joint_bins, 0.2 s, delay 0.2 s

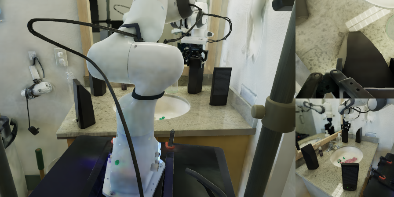R joints -5 53 -17 -60 15 110 -3, 743 -201 170, -2 1 -100, 33 94 0, 73. Camera -564 -122 526, 90 14 -40, 15 -99 0

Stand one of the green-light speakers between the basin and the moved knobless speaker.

132 119 125 114 129 134 155 96
